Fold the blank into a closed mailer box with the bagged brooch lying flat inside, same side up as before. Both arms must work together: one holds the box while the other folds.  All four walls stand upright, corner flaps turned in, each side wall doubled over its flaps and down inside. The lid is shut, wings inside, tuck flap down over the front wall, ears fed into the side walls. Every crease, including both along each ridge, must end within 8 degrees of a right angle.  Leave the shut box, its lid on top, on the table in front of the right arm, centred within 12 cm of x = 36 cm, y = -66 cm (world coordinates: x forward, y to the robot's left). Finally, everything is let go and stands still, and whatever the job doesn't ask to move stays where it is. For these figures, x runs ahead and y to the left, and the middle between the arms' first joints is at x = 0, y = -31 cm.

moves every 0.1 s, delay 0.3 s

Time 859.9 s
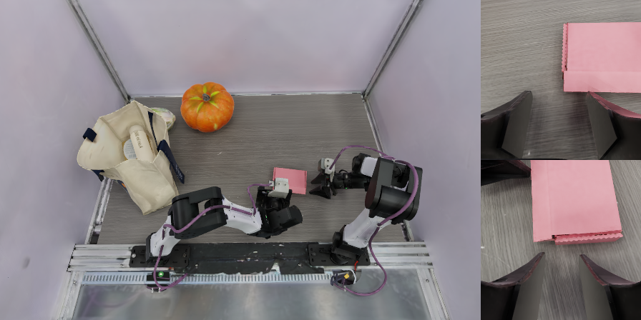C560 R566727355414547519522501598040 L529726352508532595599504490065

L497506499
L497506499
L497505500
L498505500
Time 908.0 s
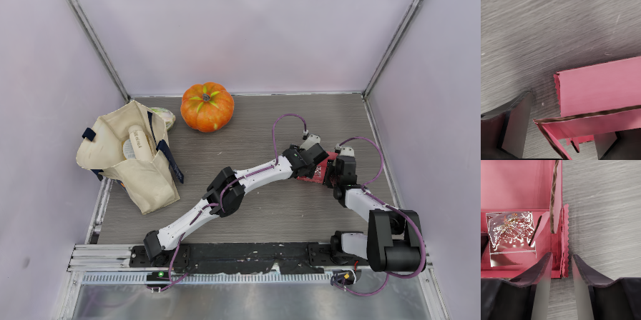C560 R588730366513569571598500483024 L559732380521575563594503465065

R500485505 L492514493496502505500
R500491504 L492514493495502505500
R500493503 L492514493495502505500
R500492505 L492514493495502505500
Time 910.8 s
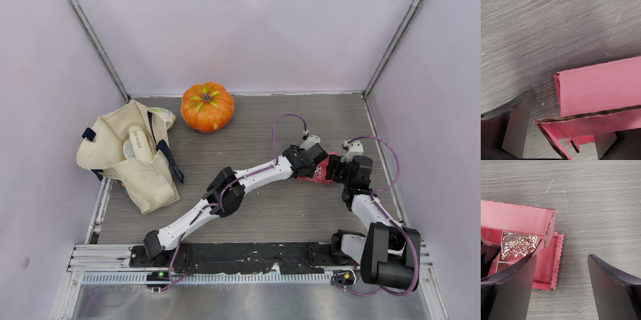C560 R591719372501552585600501498060 L559732380521575563594503465065

L492514493496502505500
L492514493496502505500
L492514493495502505500
L492514493495502505500
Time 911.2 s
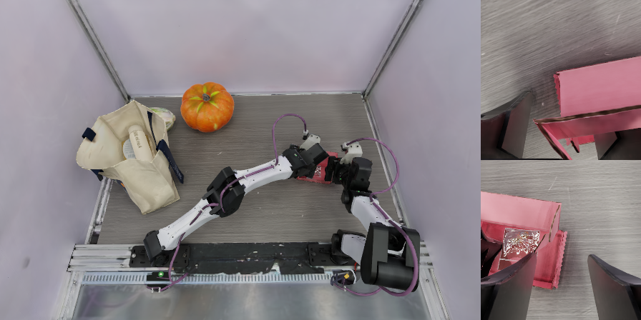C560 R590720372499551586600501500060 L559732380521575563594503465065

L492514493495502505500
R500501502 L492514493495502505500
R499500504 L492514493496502505500
R500500507 L492514493495502505500
R501499510 L492514493495502505500
R504496514 L492514493496502505500
R504492518 L492514493495502505500
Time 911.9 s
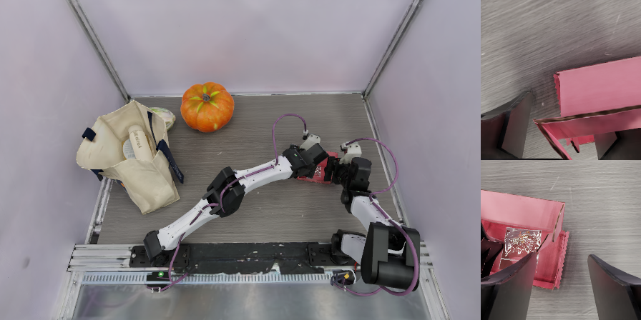C560 R589720372499552585600501501060 L559732380521575563594503465065

R507488518504502499500 L492514493495502505500
R508485517505502499500 L492514493495502505500
R510486513504502499500 L492514493495502505500
R512487511504502499500 L492514493496502505500
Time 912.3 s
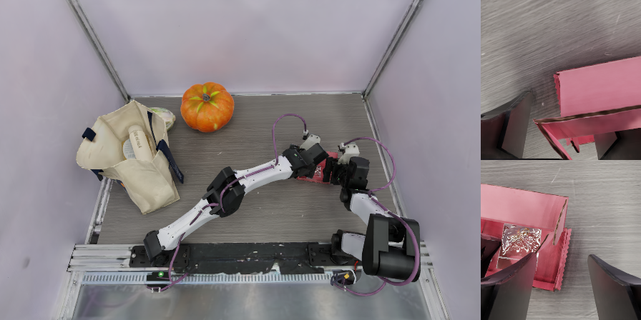C560 R589723372498555583600502501060 L559732380521575563594503465065

R513488510503501499500 L492514493496501504500
R514489509503501499500 L492513493496501504500
R513489509 L492513493496501504500
R512489509 L492513493496501504500
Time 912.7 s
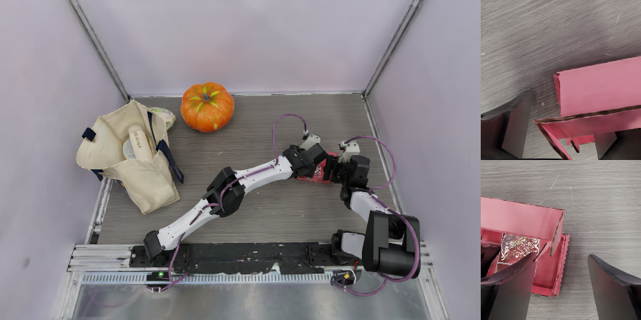C560 R590723374498554584600501501060 L559732380521575563594503465065

R510489510 L492513493496501504500
R508488510 L492513493496501504500
R506489510 L492513493496501504500
R505488509 L492513493496501504500
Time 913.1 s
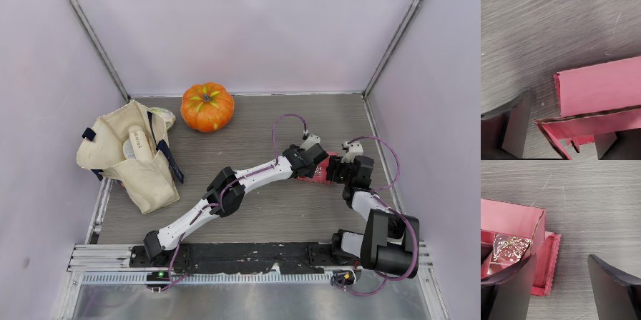C560 R593723373499554584600501501060 L559732380521575563594503465065

R506489509 L492513493496501504500
R506489509 L492513493496501504500
R505491508 L492513493496501504500
R503495504 L492513493496501504500
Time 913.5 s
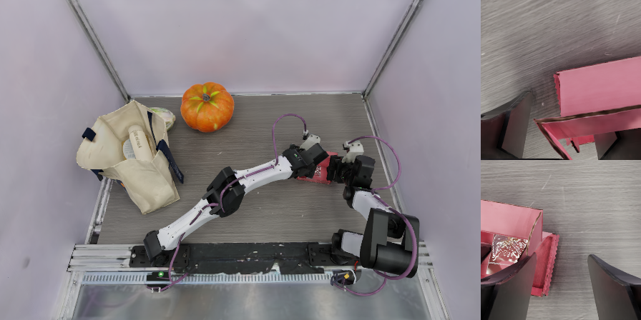C560 R593722374498553585600501501060 L559732380521575563594503465065

L492513493496501504500
L492513493496501504500
L492513493496501504500
L492513493496501504500
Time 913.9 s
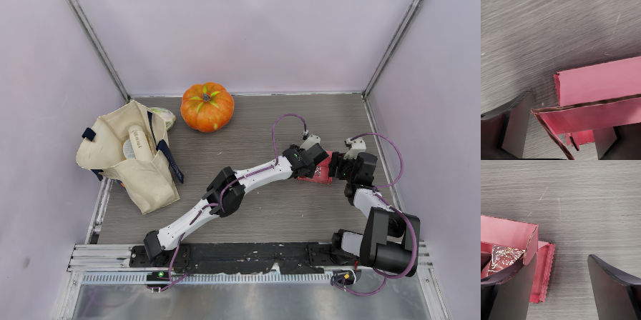C560 R594720376499551586600501501060 L559732380521575563594503465065

R497501500 L492513493496501504500
R494501500 L492513493496501504500
R491501501 L492513493496501504500
R490501501 L493513493496501504500
R492501500 L492513493496501504500
R497501500 L492513493496501504500
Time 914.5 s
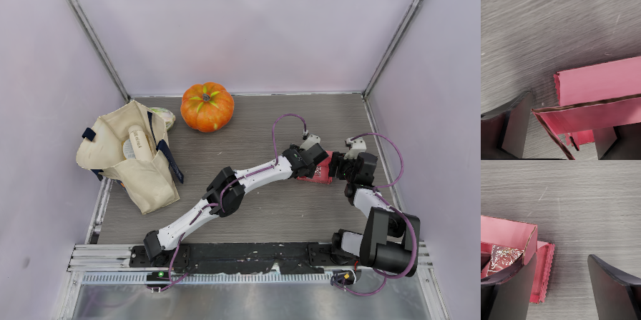C560 R594720376499551586600501501060 L559732380521575563594503465065

R500501499500503501500 L492513493496501504500
R501500499500503501500 L492513493496501505500
L492513493496501504500
L493513493496501504500
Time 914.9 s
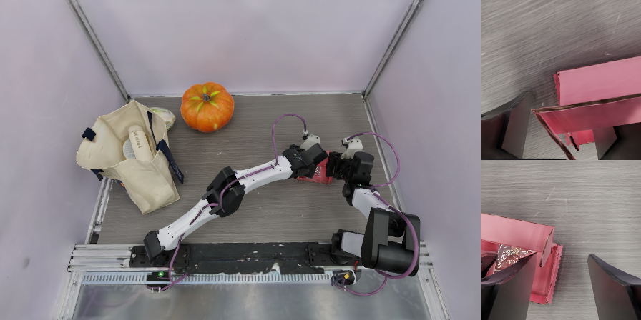C560 R592720376498552586600500503060 L559732380521575563594503465065

L493513493496501504500
L492513493496501504500
L492513493496501505500
L492513493496501504500
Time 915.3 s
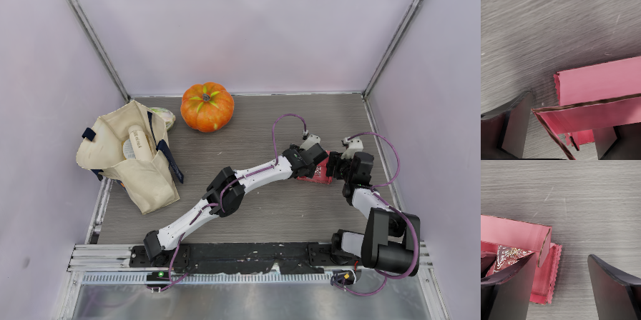C560 R592720376499552586600501501060 L559732380521575563594503465065

L493513493496501504500
L493513493496501504500
L492513493496501505500
R499502499 L492513493496501505500
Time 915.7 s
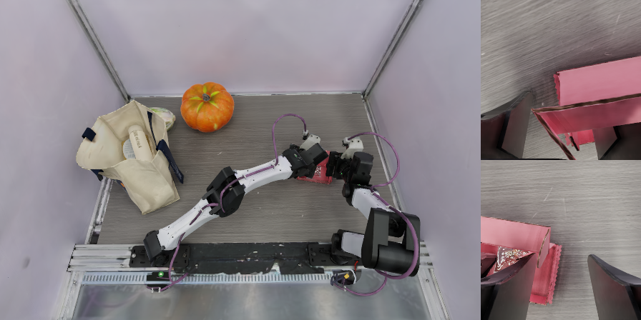C560 R592720376500552586600501500060 L559732380521575563594503465065

R499502499 L492513493496501504500
R499503499 L493513494496501504500
R500502499 L493513493496501504500
R500502499 L492513493496501504500
R503502497 L492513493496501505500
R506502496 L492513493496501504500
R506502492 L493513493496501504500
R503502490 L493513493496501504500
R500502488 L492513493496501504500
R498503487 L492513493496501505500
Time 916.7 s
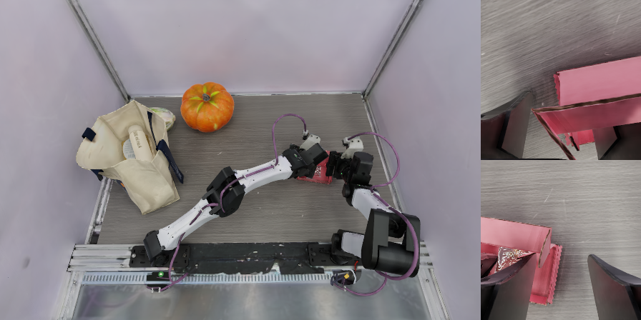C560 R592719376500551586600501500060 L559732380521575563594503465065

R498506486497498500500 L492513493496501505500
R498508485496498500500 L492513493496501504500
R499509486496499500500 L493513494496501504500
R499510489496499500500 L493513494496501504500
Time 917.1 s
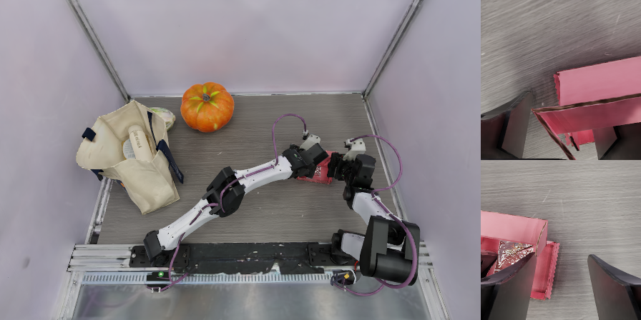C560 R593717374500548588600501499060 L559732380521575563594503465065

R500510491496499500500 L492513493496501504500
R500510493495499501500 L492513493496502504500
R500509494496499500500 L492513493496501505500
R500509494496499500500 L492513493496501505500
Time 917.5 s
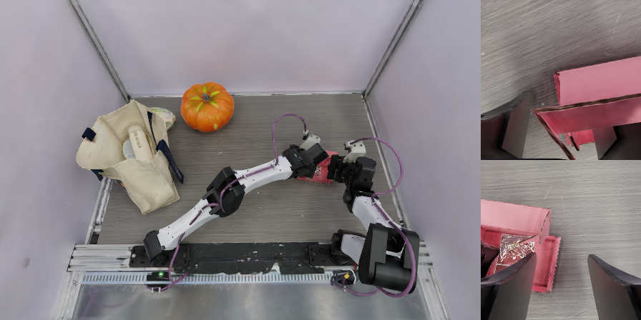C560 R592717373500548588600500499060 L559732380521575563594503465065

R500507495497499500500 L492513494496501505500
R500506496497499501500 L493512494496501504500
R500504497 L493513494496501504500
R499502499 L493513494496501504500
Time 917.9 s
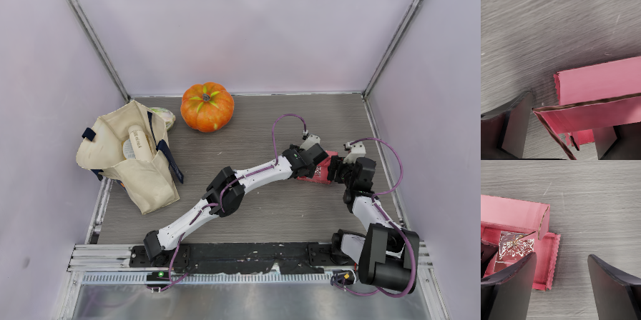C560 R592718372500550587600500499060 L559732380521575563594503465065

L493513494496501504500
L493513494496501504500
L493513494496501505500
L492513493496501505500
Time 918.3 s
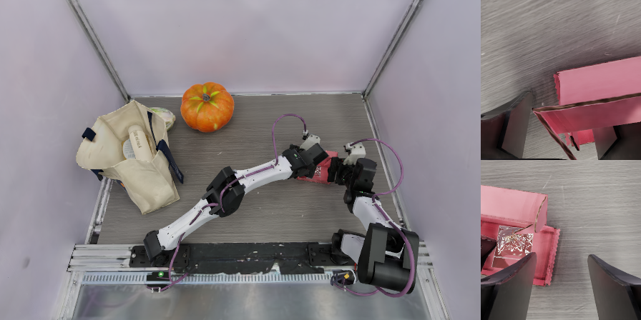C560 R592720371499552586600501500060 L559732380521575563594503465065

L493513494496501504500
R500498501 L493513494496501504500
R500498501 L493513494496502504500
R501498501 L493513493496501505500
R501498501 L492513493496501505500
R501499501 L492513494496501505500
L493513494496501504500
L493512494496501504500
L493513494496501504500
L493513494496501504500
L493513494496502504500
L493513493496502504500
R497497501505499502500 L492513493496501505500
R493495501509498505500 L492513493496501505500
R490494501512497507500 L492513494496501505500
R488493500514498509500 L493513494496501504500
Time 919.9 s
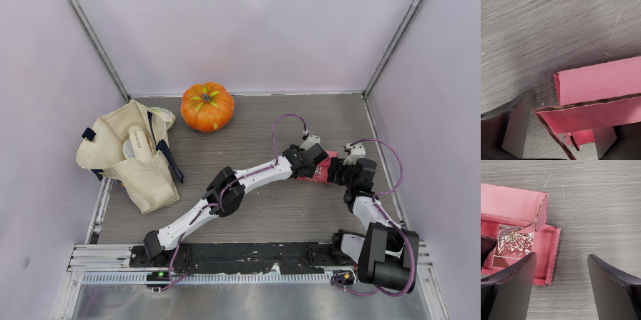C560 R592720371499552585600501500060 L559732380521575563594503465065

R490490503512498507500 L493512494496502504500
R492487506511499505500 L493512494496502504500
R494486508510500503500 L493513493496501504500
R494489508509500502500 L492513494496501505500
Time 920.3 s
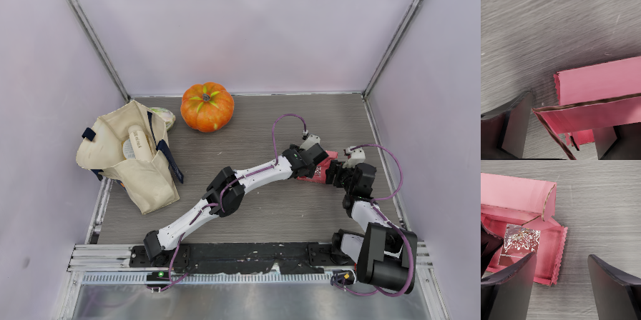C560 R590721370495546589600506503060 L559732380521575563594503465065

R494493506507501502500 L492513494496501505500
R494495506506501502500 L492513494496501505500
R494495506506501502500 L493512494496501504500
R497496504505502501500 L493512494496501504500
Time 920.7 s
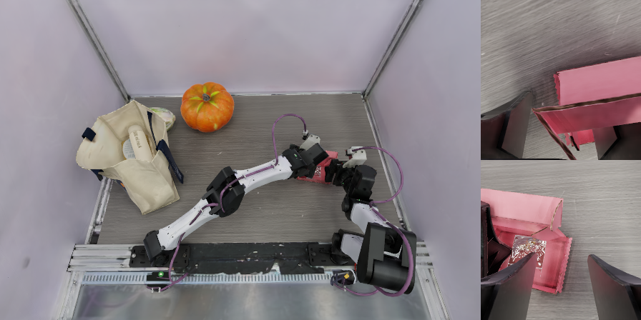C560 R589718372493538592600508504060 L559732380521575563594503465065

R499497502504502501500 L493512494496501504500
R500498501503502501500 L493513494496502504500
R501499500502502501500 L493513494496502504500
L493513494496501504500
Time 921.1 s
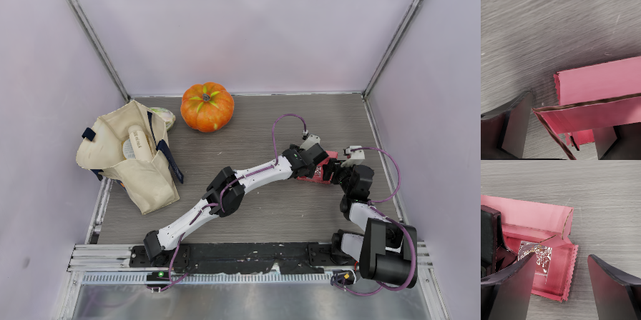C560 R587717374492534594599509505060 L559732380521575563594503465065

R501502498 L492513494496501505500
R500501498 L492513494496501505500
L492513494496501505500
L493512494496502504500
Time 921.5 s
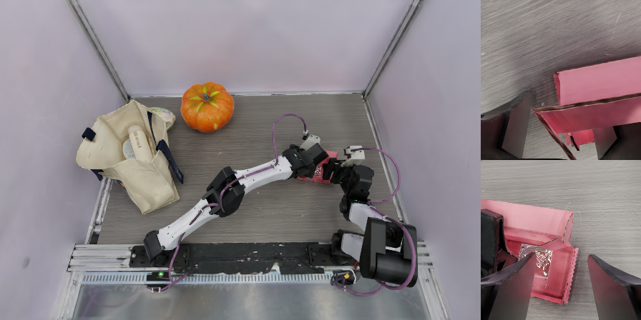C560 R587716374492533594599509505060 L559732380521575563594503465065

L493513494496501504500
L493513494496501504500
L492513493496501505500
R500499503 L492513493496501505500
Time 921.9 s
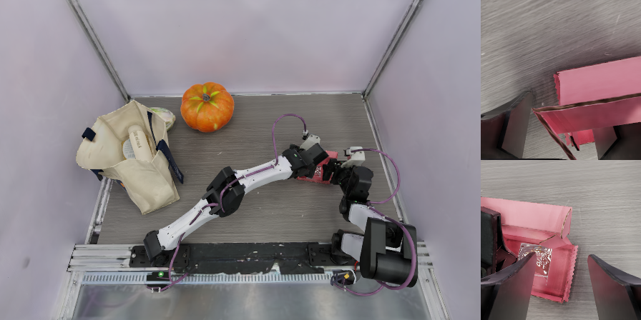C560 R587717374493533594599510504060 L559732380521575563594503465065

R501500507 L493513493496501505500
R501500506 L493513494496501504500
R502500509 L493512494496501504500
R502496511 L493513494496502504500
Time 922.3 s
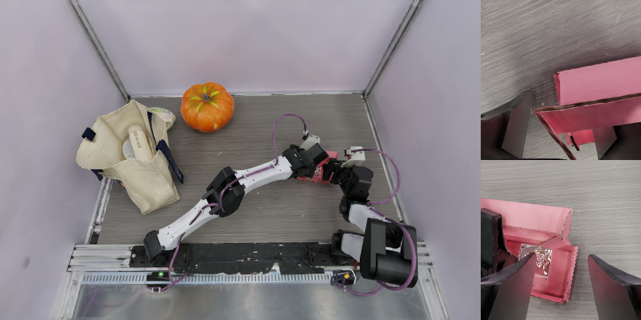C560 R587716374493532594599510504060 L559732380521575563594503465065

R502494512 L493513494496501504500
R503492514 L493513494496501504500
R503488517503500499500 L492513494496501505500
R503487517504500499500 L492513493496501505500
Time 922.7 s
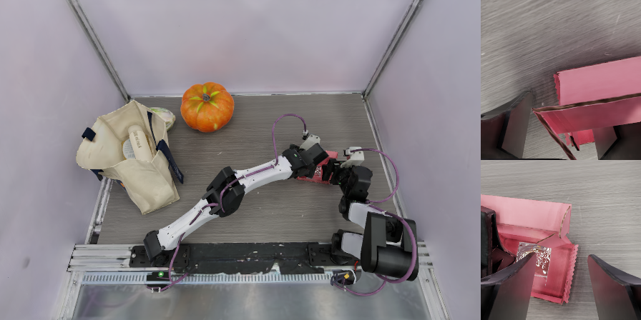C560 R587719374493535594599510503060 L559732380521575563594503465065

R503488515503500499500 L493513493496502505500
R503489511 L493512494496501504500
R502489510 L493513494496501504500
R502490510 L493513494496501504500
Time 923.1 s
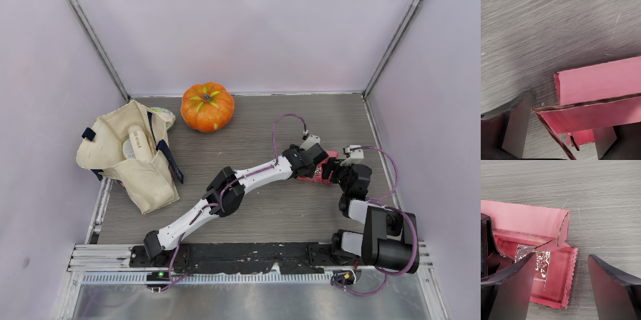C560 R587719376493535593599510503060 L559732380521575563594503465065

R502491509 L493513494496501504500
R502492508 L493513494496501504500
R501497504 L493513494496501505500
L492513493496501505500
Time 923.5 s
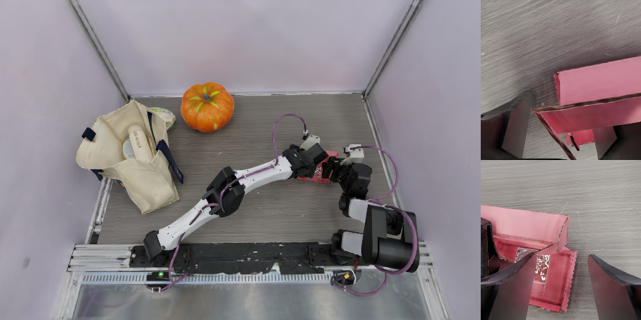C560 R588718377494534594599510503060 L559732380521575563594503465065

R500502499 L493513493496501504500
R500502499 L493513494496501504500
L493513494496502504500
L492513493496501505500
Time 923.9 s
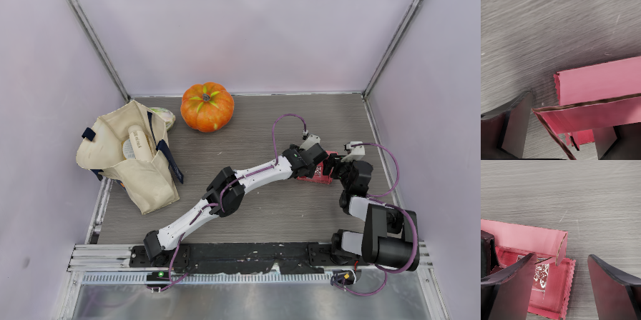C560 R588716379494532594599509503060 L559732380521575563594503465065

L492513493496501505500
L492513494496501505500
R501501499 L493513494496501504500
R502502499 L494512494496502504500
R503502499 L493513494496502504500
R504501498 L493513494496501504500
R504501498 L492513494496501505500
R504501497 L492513494496501505500
R503500497 L492513493496501505500
R502500497 L493513494496501504500
R503500496 L493513494496501504500
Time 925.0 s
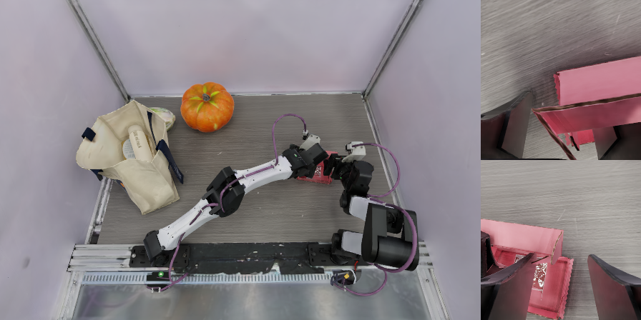C560 R589716378494533594599510503060 L559732380521575563594503465065

R504500496 L493513494496502504500
R505500496 L493513494496502504500
R504499496 L493513493496501505500
R502499496 L492513493496501505500
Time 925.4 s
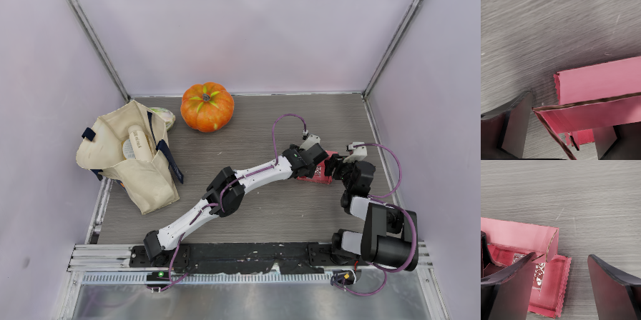C560 R590717378494533594599510503060 L559732380521575563594503465065

R500499497 L492513494496501505500
R499499497 L493513494496501504500
R499500497 L493512494496501504500
R499500497 L493512494496501504500
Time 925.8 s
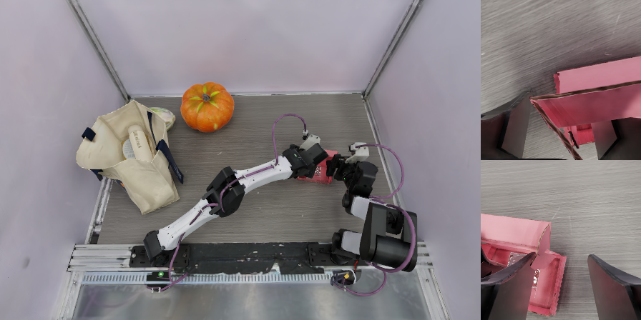C560 R591717378494533594599510502060 L559732380521575563594503465065

R499500497 L493513494496501504500
R499501498 L493513494496502504500
R499503498 L493513494496501504500
R499504498 L492513493496501505500
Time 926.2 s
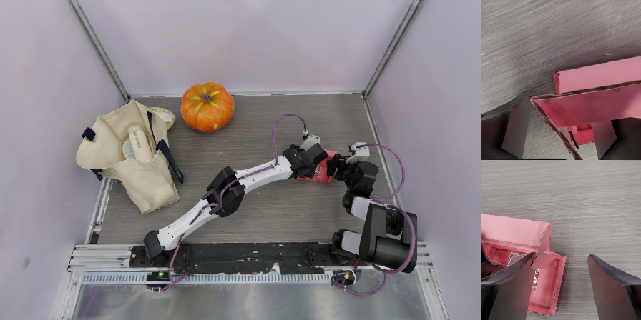C560 R592716377494532594599510503060 L559732380521575563594503465065

R500504498 L492513494496501505500
R500504498 L492513494496501505500
R500504498 L493513494496501504500
R500504498 L493513494496502504500
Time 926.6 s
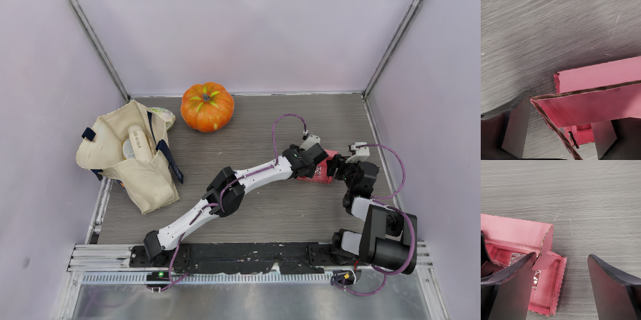C560 R591716377493532595599509504060 L559732380521575563594503465065

R500503498 L493513494496501504500
R500503498 L493513494496501504500
R500502499 L492513494496501505500
L492513494496501505500
L493513493496501505500
L493513494496501504500
L493512494496501504500
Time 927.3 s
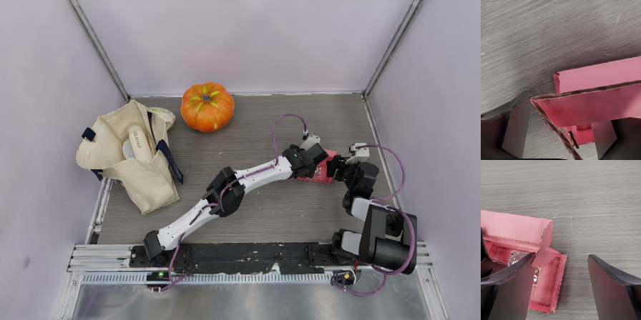C560 R591716377493533594599510504060 L559732380521575563594503465065

R501500500 L493513494496501504500
R502500499 L493513494496502504500
R502500499 L493513494496501504500
L493513493496502505500
R501500499 L492513494496501505500
R501500499 L492513494496501505500
R501500498 L493513494496501504500
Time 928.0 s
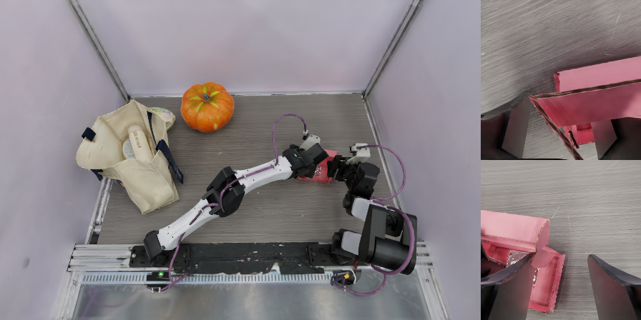C560 R592716377493533594599510503060 L559732380521575563594503465065

L493513494496501504500
L493513494496502504500
L493513494496502504500
L492513493496501505500
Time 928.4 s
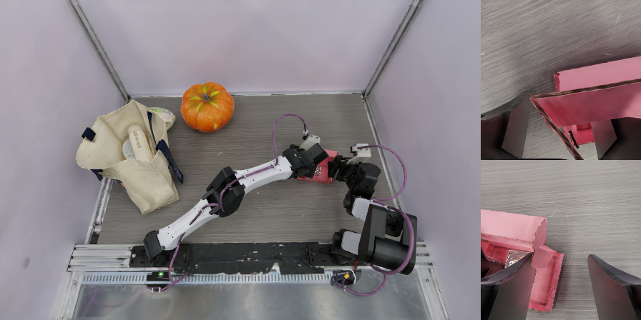C560 R593717376494533594599510503060 L559732380521575563594503465065

L492513493496501505500
L492513494496501505500
R500498500 L493513494496502504500
L493513494496502504500
L493513494496501504500
L492513494496501505500
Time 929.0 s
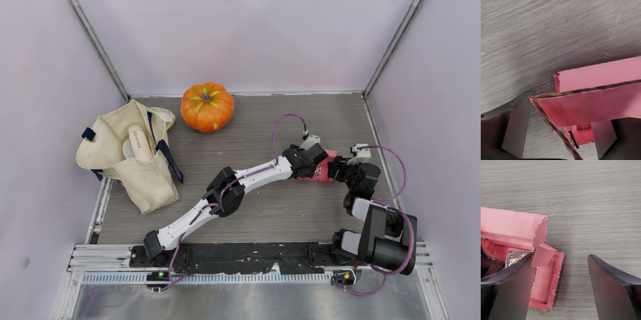C560 R592717376493533594599510504060 L559732380521575563594503465065

L492513494496501505500
R501500500 L492513494496501505500
L493513494496501504500
R502500500 L493513494496502504500
R502500500 L493513494496501504500
R502500500 L493513494496501504500
R502500500 L492513494496501505500
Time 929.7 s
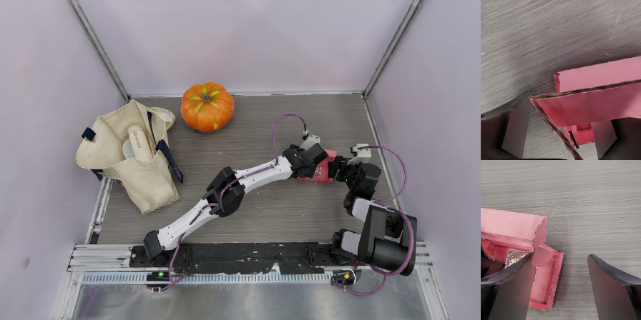C560 R593716376493533594599510504060 L559732380521575563594503465065

R502500500 L492513493496501505500
R502500500 L493513493496502504500
L493513494496502504500
L493513494496501504500
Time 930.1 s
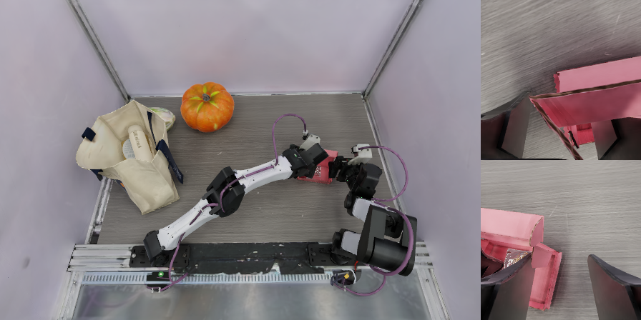C560 R593716376493533594599510504060 L559732380521575563594503465065

L492513493496501505500
L492513494496501505500
L492513494496501505500
L493513494496502504500
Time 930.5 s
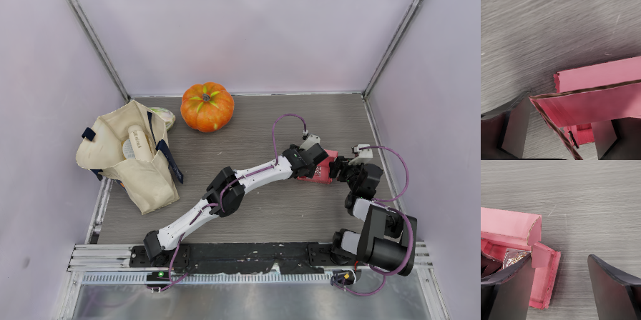C560 R594716376493533594599510504060 L559732380521575563594503465065

L493512494496502504500
L493513494496501504500
L492513494496501505500
L492513494496501505500
R501500500 L493513493496501505500
L493513494496502504500
R502500500 L493512494496502504500
L493513494496501504500
L492513494496501505500
R499499501 L492513494496501505500
R497499501 L493513494496501505500
R496499501 L493513494496502504500
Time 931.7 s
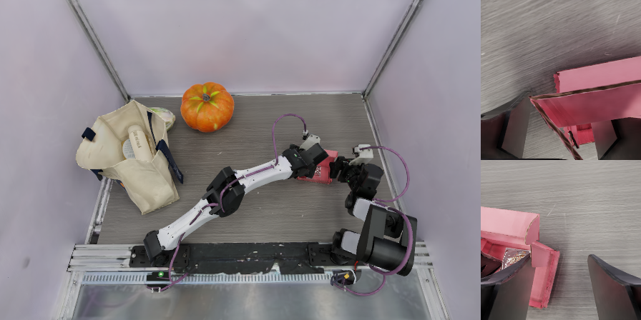C560 R594717376493533594599510504060 L559732380521575563594503465065

R497499501 L493512494496501504500
R496499501 L493513494496501504500
R495499501 L492513493496501505500
R496499501 L493513493496501504500
R496499500 L493513493496502504500
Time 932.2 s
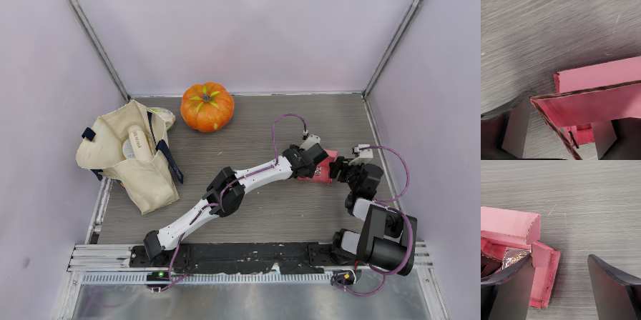C560 R593717376492533594599510505060 L559732380521575563594503465065

R498499500 L493513494496501504500
L492513493496501505500
L492513494496501505500
L492513493496502505500
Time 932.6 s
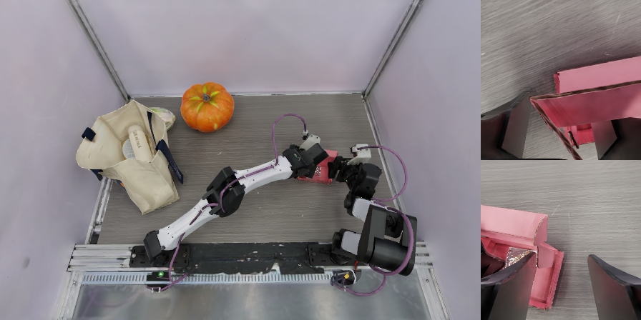C560 R592717376492533594599509505060 L559732380521575563594503465065

L493513494496501504500
L493513494496501504500
L493513494496502504500
L493513493496502505500
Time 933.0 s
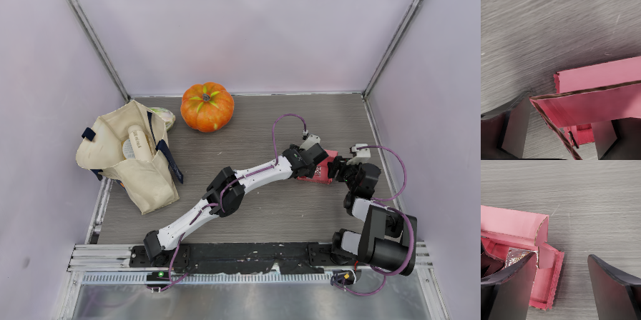C560 R592717376492533594599509505060 L559732380521575563594503465065

R500502498 L492513493496502505500
R500502499 L492513494496501505500
L492513494496501505500
L492513493496501505500
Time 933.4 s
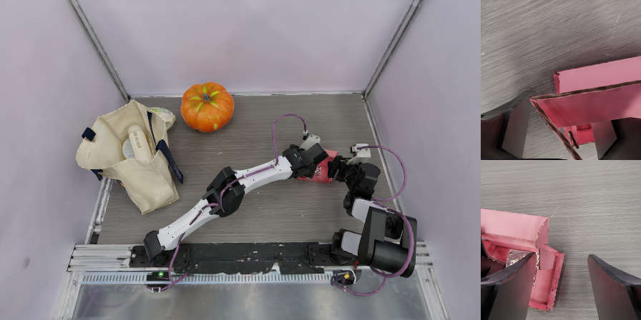C560 R592716376494532594600509503060 L559732380521575563594503465065

L493512494496501504500
R500494498 L493512494496502504500
R500488497 L493513494496501504500
R501480496 L493513494496501504500
R503475498 L492513493496501505500
R505474502 L492513493496501505500
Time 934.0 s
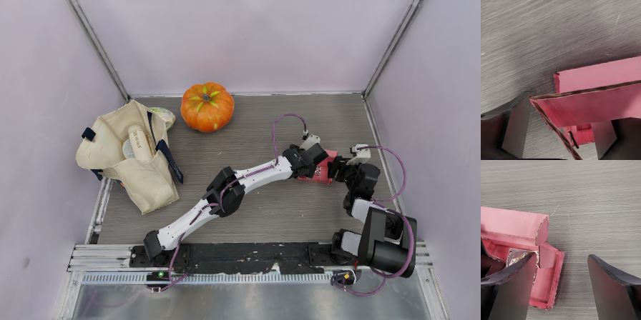C560 R592716375494533594599510503060 L559732380521575563594503465065

R506473507 L493513493496502504500
R505481508 L493513494496502504500
R503488507 L493513494496501504500
R502492507 L492513494496501505500
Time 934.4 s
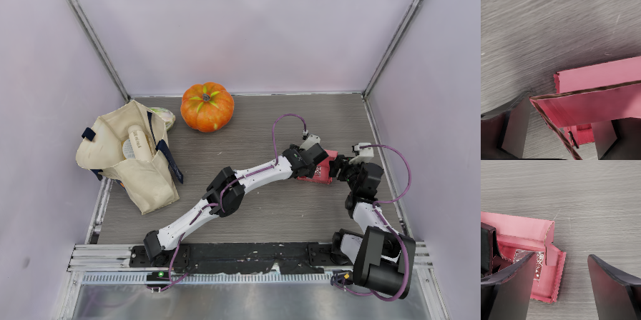C560 R592710374494532595600509503060 L559732380521575563594503465065

R503491508 L492513494496501505500
R503489509 L492513494496501505500
R503488508 L493513494496502504500
R503489507 L493513494496502504500
